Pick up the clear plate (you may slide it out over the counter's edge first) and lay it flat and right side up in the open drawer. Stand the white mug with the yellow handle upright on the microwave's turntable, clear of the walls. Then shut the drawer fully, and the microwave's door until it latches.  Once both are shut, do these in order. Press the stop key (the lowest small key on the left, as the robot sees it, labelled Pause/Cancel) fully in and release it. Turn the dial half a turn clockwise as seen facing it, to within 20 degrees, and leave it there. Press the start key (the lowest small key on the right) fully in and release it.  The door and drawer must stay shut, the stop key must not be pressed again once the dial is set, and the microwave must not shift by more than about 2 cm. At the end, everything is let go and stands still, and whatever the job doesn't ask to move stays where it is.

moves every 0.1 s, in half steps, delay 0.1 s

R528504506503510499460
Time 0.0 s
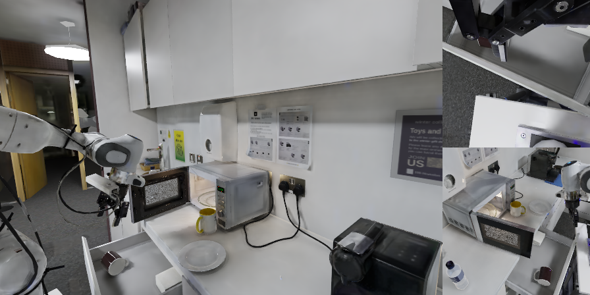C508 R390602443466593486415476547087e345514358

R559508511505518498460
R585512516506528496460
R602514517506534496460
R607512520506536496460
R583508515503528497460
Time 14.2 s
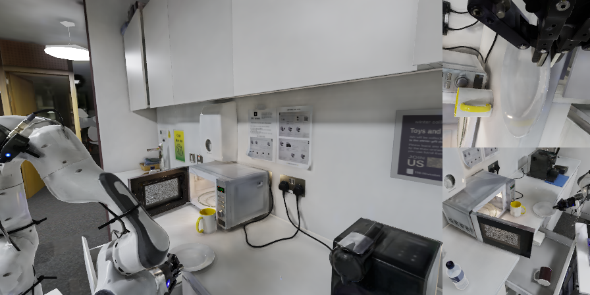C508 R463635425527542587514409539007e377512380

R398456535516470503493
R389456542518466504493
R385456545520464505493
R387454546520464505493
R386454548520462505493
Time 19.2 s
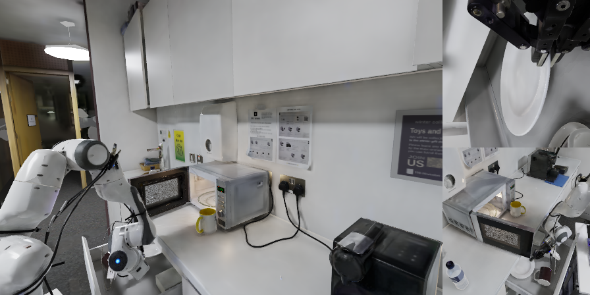C508 R398680505493555583499416555007e381532433

R516462518510500493493
R516462518510500493493
R515464516509500495493
R510466511508500497493
R507472503507500499493
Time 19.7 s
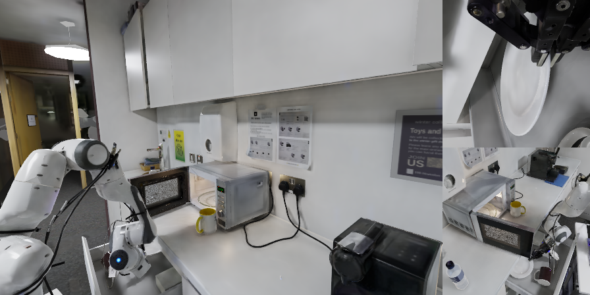C508 R399678507494553584496415553007e380531433

R503482499
R496490494
R493498490
R493502490
R496502494
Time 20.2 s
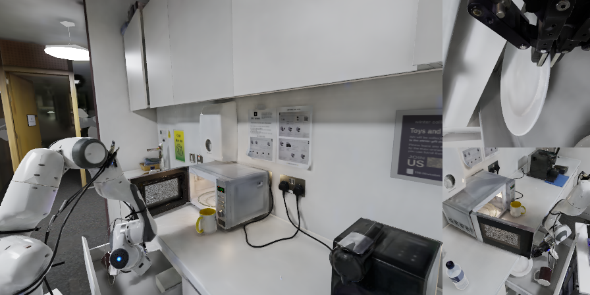C508 R401675508494551586496414551007e380530431

hold
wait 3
R499514508
R498530514
R499540517
R501550518
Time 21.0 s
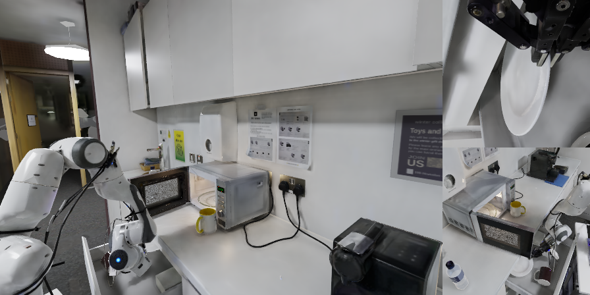C508 R400676508494551586496414550007e380530431

R503550519
R503548517
R504538515
R505530513
R505524513498502499514
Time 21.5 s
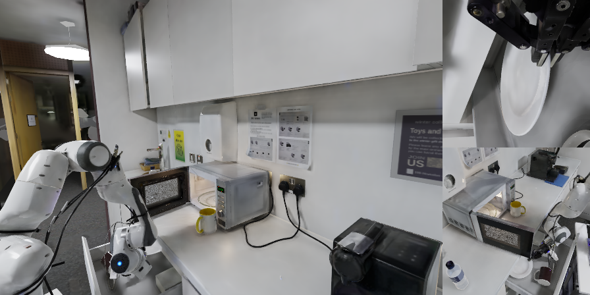C508 R400680508493551586496414551007e381533434

R505522513498502499513
R503522512498502499513
R503524508
R501522503
R500518500
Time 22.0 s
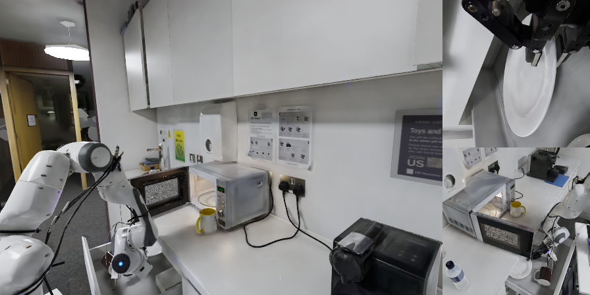C508 R400681510493551586496414550020e382535436

R500510500
hold
hold
R498496499
R499496497
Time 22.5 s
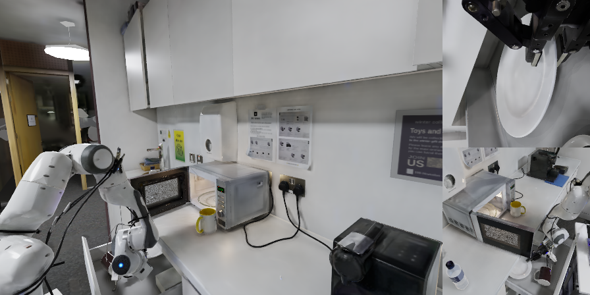C508 R400683510494551586496414551020e382536437

R501496483
R501498468
R503496453
R505492441
R506464439
R504436443
R504394443503498497526
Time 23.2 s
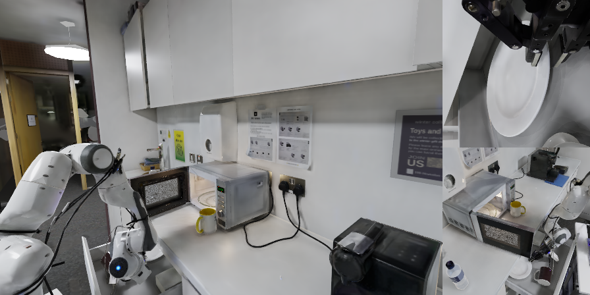C508 R401684505495553585496415553020e382534435

R504362438501496492526
R515346432496496479524
R522336431493496466515
R527336431493494457507
R527340431490492454500
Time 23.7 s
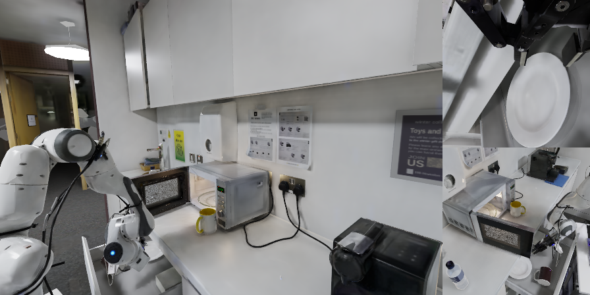C508 R405664498501555584485417554046e376521418

R526348433491492452500
R529354436491492452500
R540368441492492450500
R549382445490492449500
R563408452490492454500
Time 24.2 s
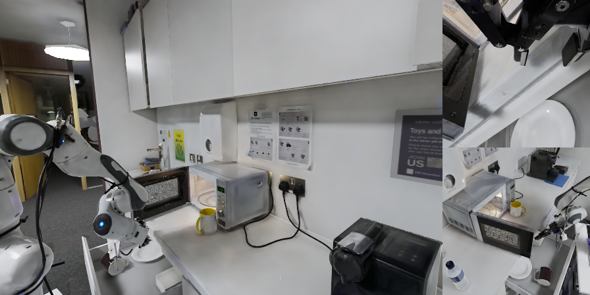C508 R414639491516558580459431559046e365510391

R578430458489494456500
R574452467490494463500
R583470476487494466500
R591480484486492467500
R600486488484492467500
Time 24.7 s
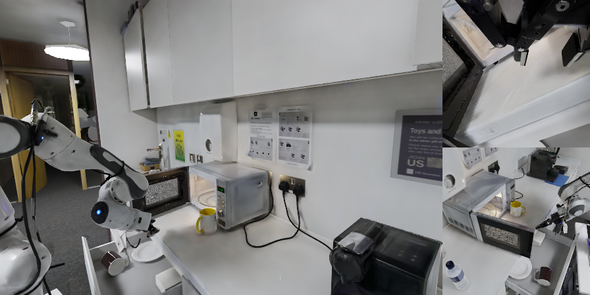C508 R426627485527557577441446560046e361510381

R607492491483492466500
R612500491483492466500
R612504491480490467500
R611498487480490467500
R612492485479492464500
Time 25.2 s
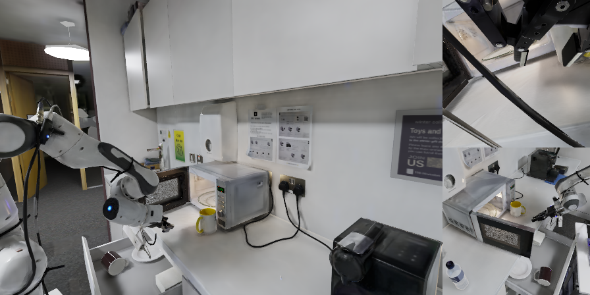C508 R443623484536556575430464561046e364510386

R602488482482494468500
R591484478482496468500
R579482476485496471500
R570482477486498474500
R561484477488500479500
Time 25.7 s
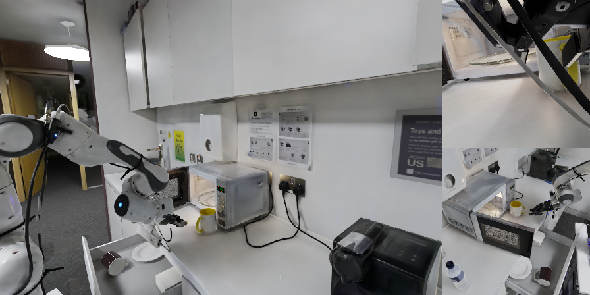C508 R458620482544554572422484560046e367510389

R551490479490500482500
R546492481491500485500
R541496483492502488500
R538496484493502490500
R536496483493502490500
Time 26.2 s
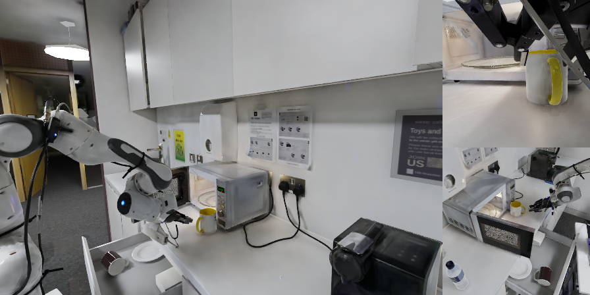C508 R464617480548553570420494560046e368510390

R536496483493502490500
R536496483493502490500
R532500484494502493500
R526502486495502496500
R522506486495502496500
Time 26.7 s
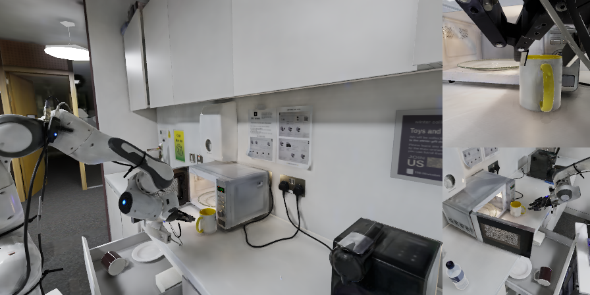C508 R466615480550552569420498560046e368511390

R519506487
R519506487
R518504489
R516504490
R511502494
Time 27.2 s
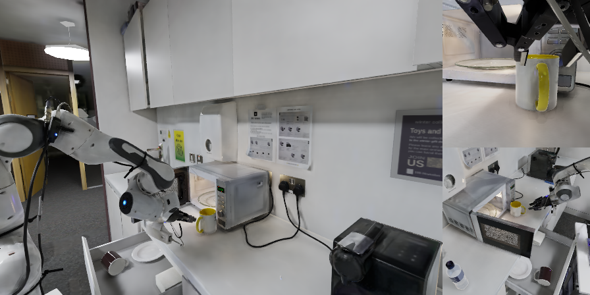C508 R468615479551552569420500560046e368511390

R505502498
hold
hold
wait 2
R508510512
R518518523
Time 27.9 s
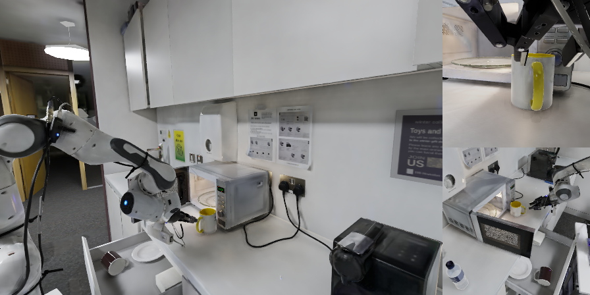C508 R469616478552552568420501560046e370511391

R527528536500502500500
R532536545
R530536544
R526534545
R521526540
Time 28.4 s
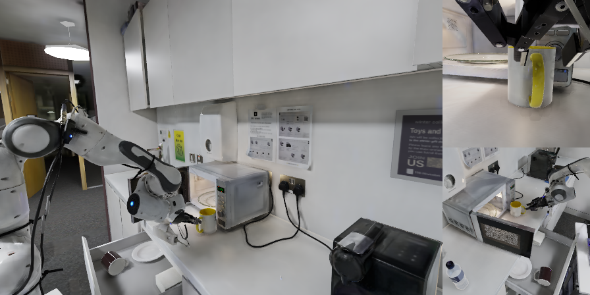C508 R474620482553553566422501562046e374512397

R517518536
R509510528
R504504521
R499500517504498500460
R495498515504498500460
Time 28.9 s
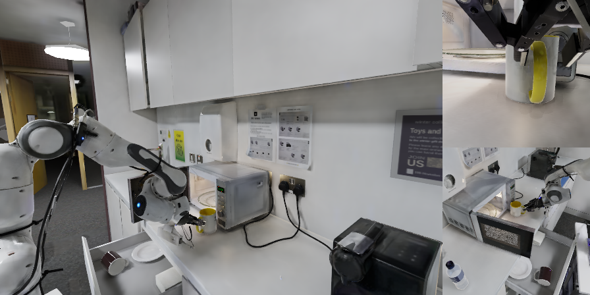C508 R477624485553554566422501562045e378514401

R493498515504498500460
R494498513504496500466
R494498513504496500475
R495500506503498499484
R496500505503498499486
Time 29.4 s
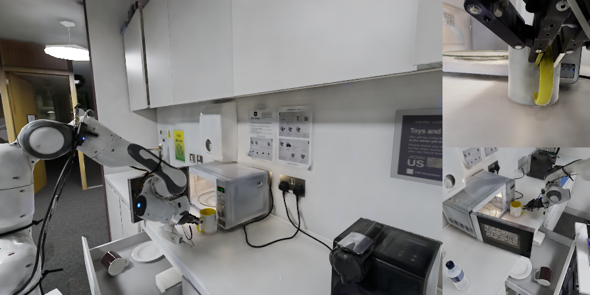C508 R477623487553553567422501562015e378515402

R497500503502498501485
R496500500500498500486
R496500498
R496500498
R496500498
R496500498
R496478498
R495456498
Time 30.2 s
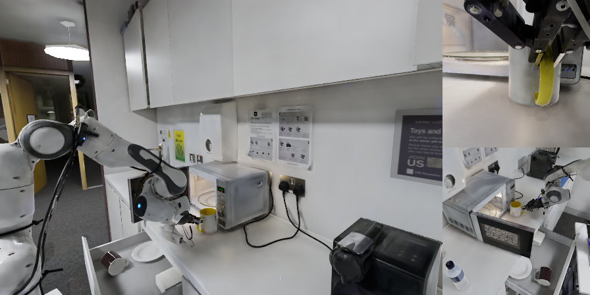C508 R477623487553552567421501561015e378514402

R481436503500496500490
R466420507500494500490
R449418525500490500490
R436424539500486500490
R441440539500486500490
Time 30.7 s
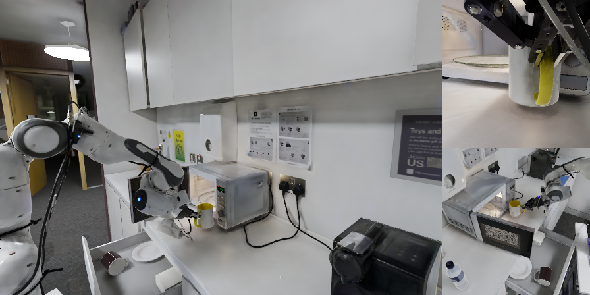C508 R473617491548553570417501556015e375513400

R458446549502490501490
R476446557
R492446562
R504444563500502500490
R512448560
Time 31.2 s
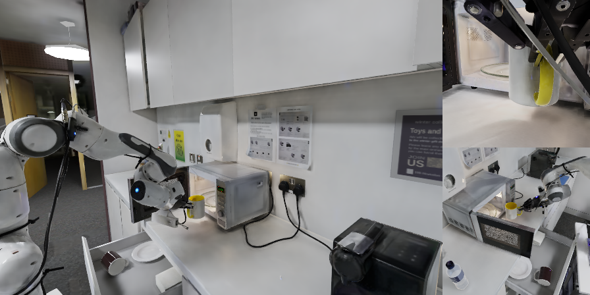C508 R463611502542552574413500549015e372513399

R517458554
R520466544
R521472536
R520476524
R520476520498504499490
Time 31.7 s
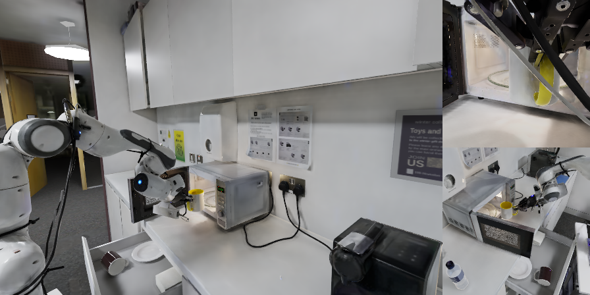C508 R462606510541552575412500548015e372513402

R518474519
R517472521
R516470523
R516470523500506500490
R516474518500506500490
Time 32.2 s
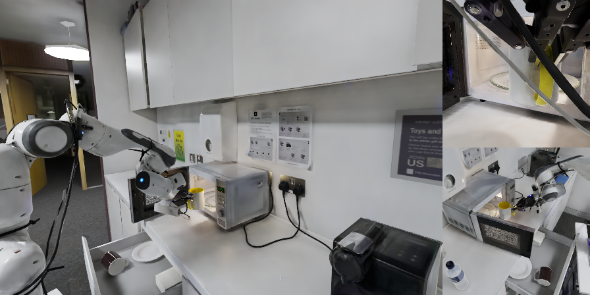C508 R462605513540552576412500547015e373514404

R518476513500506500490
R518480508498508499490
R517480506498508499490
R517480506498508499490
R517478506500506500490
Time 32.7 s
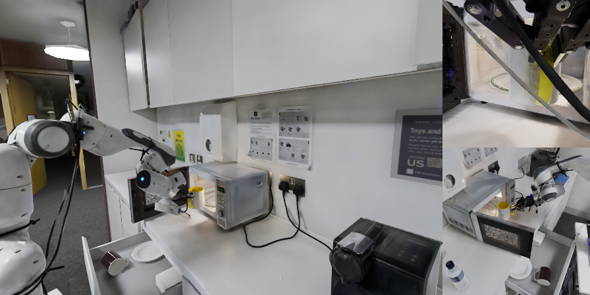C508 R463605515540552575412500547015e373514404

R515480505
R510488502
R506496501
hold
hold
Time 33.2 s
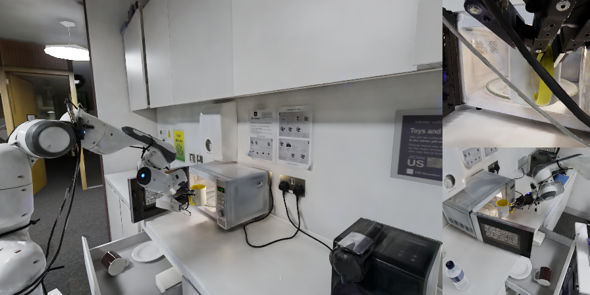C508 R465602516542552575413500549015e374514405

hold
hold
hold
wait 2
R512498521
R524500544
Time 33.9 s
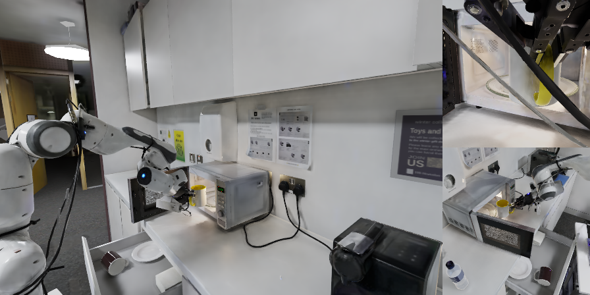C508 R465602516542552574413500549015e374515406

R538502567
R548508583
R541512565
R544516568497504501490
R549514572
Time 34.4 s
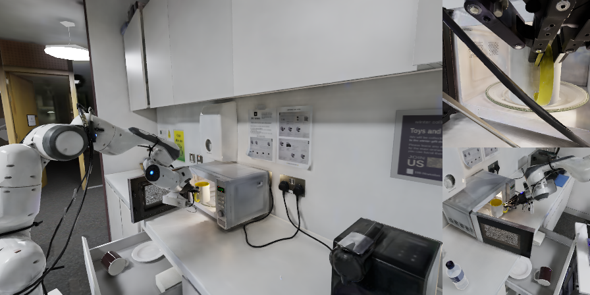C508 R470602527541552575412500548015e379519413

R538508557
R540510562
R544512564
R546516563
R545522560
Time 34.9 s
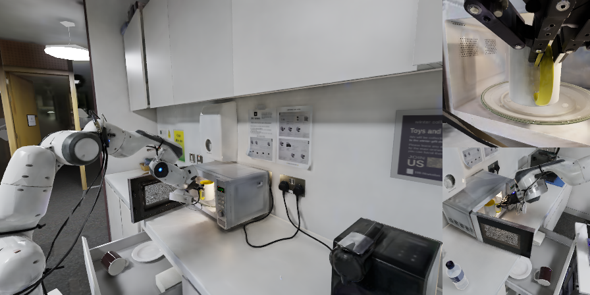C508 R475602537541552574413500549015e383524421

R542528554
R539532550
R536532547
R531530543
R526524534
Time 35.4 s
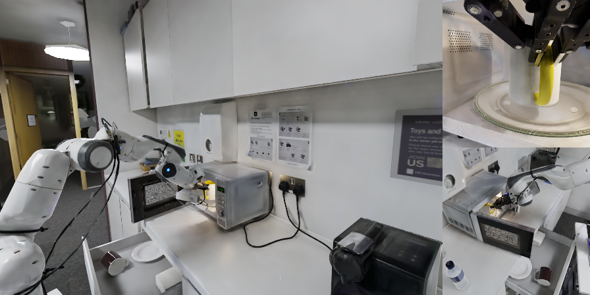C508 R481605546542552574413500549015e388531428

R521522527
R517522521
R513518515
R510520511
R510522511
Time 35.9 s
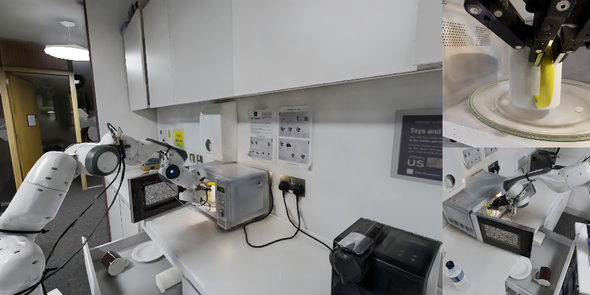C508 R484608550542552574413499549015e390535432

R507520508
R507526508
R507530510
R506532507
R505530504496500500528
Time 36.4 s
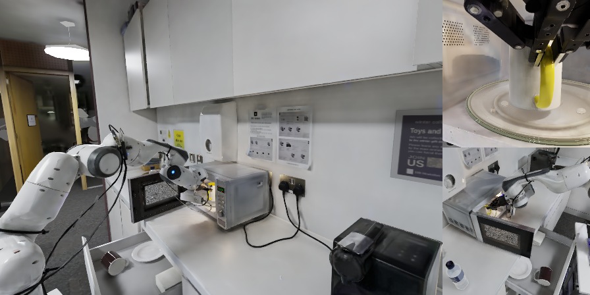C508 R485608552542551575413499550015e391537433

R501530503496500500528
R500528500496500500527
R498530499496500500518
R499532497495500502510
R499530497
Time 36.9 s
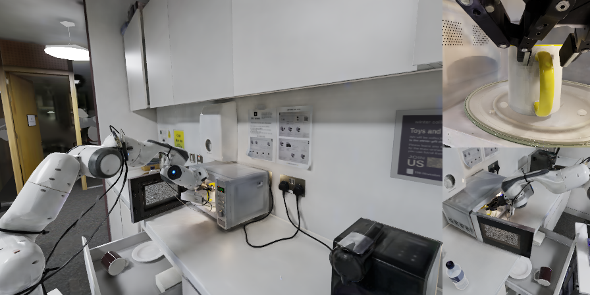C508 R486609553542552574413500550041e392538434

R499522497
R498512499
hold
R498494499
R498494499
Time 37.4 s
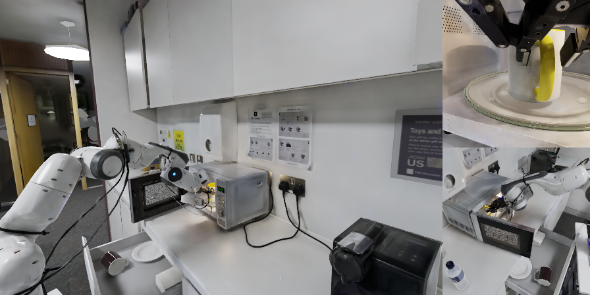C508 R485613553542553573413500550042e392539435

R498494499
R499496497
R499496497
hold
hold
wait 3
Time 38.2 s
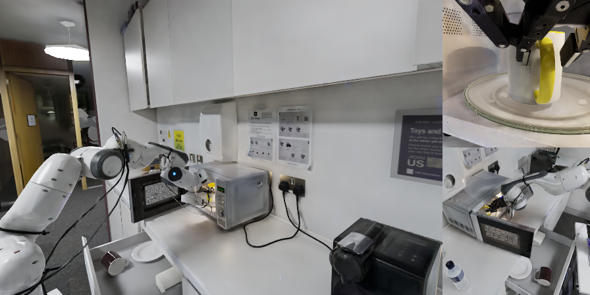C508 R486612553542553573413500550042e392539435

hold
R497502497
R497504497
R497504497
R497504497
R497504497
R499502497
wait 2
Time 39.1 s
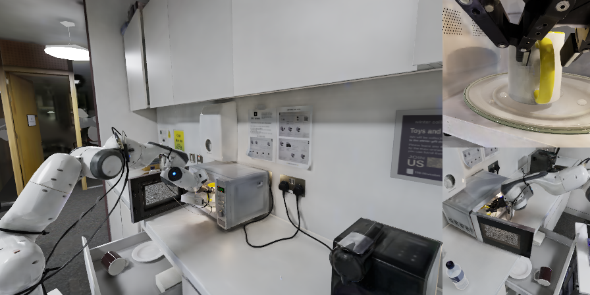C508 R486612553542553573413500550042e392539434

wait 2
R490486484
R479472469
R471462452
R464456440
R456460427
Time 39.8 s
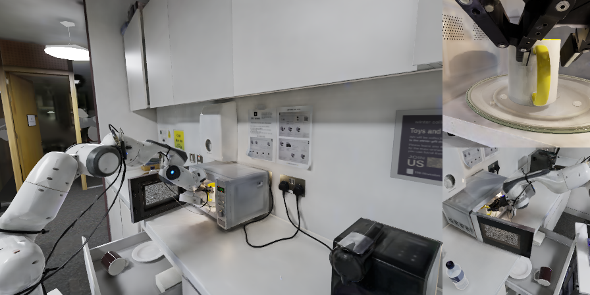C508 R484609549542553573414500550042e390535431

R449466418
R452474421
R446480421499494497460
R438486424498490499460
R431488425498488499461
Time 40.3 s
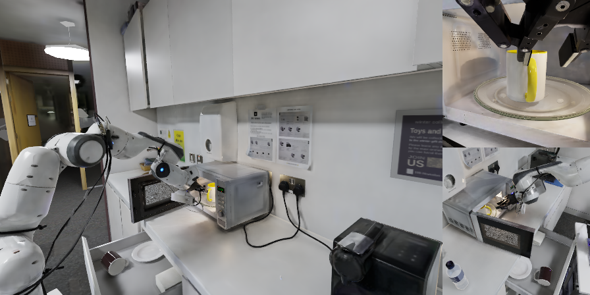C508 R476604535543554572414501551035e384525421

R440488444498488499470
R432494452496484498479
R422500458493478497488
R413508459488472497500
R429506472490476498500
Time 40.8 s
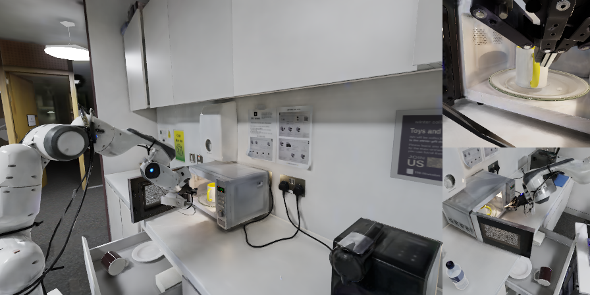C508 R466605523538558572411504545000e377517411

R424508474489474500500
R418510476487472501500
R410514475485470500500
R404516474484468502500
R400514473484468502500
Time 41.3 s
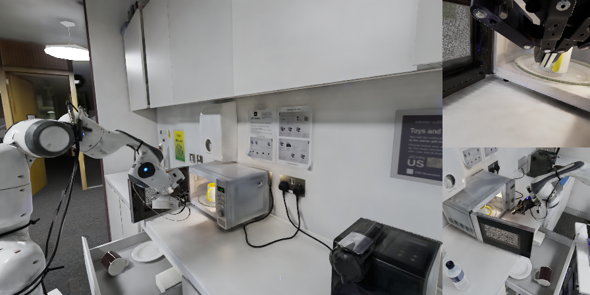C508 R452609517528565571405510528000e371514404

R403512472484468502500
R404512470485468500500
R403512472483468499500
R402510473483470499500
R401510477483470499500
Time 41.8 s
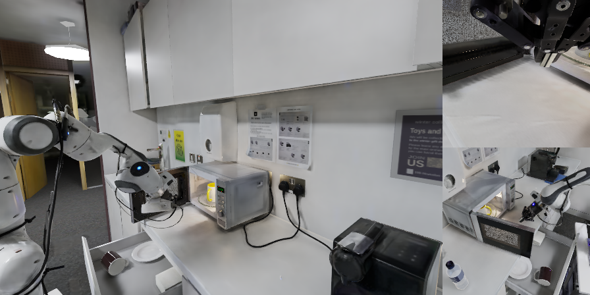C508 R435615510515574566401514507000e365511396

R402510480485470500500
R402510480485470500500
R431500488491478500500
R432500491492478499500
R425500495490476498500
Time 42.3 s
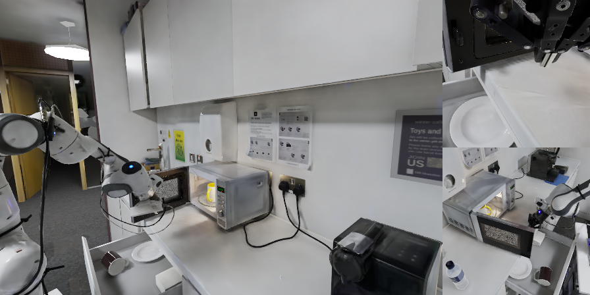C508 R419620505505581558402515488000e359510390

R413506494488472497500
R432498500492480499500
R428498500492478499500
R422500502490476498500
R411504502489472495500
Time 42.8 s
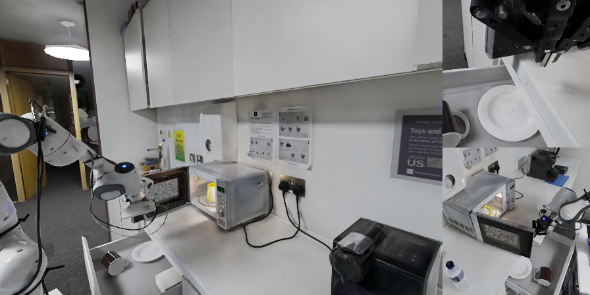C508 R406624501499586552406516472000e356510386

R431498506493480497500
R427498507493478497500
R422500507491476496500
R411504508489472495500
R429496512493478497500
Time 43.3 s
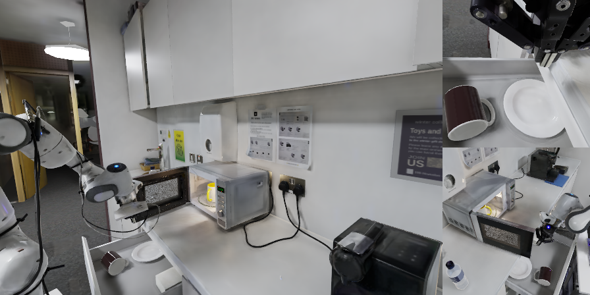C508 R392628499495590544412517455000e353510385

R426498513493478497500
R422498513493476497500
R410502514492472494500
R429496516495480498500
R425498516493478497500
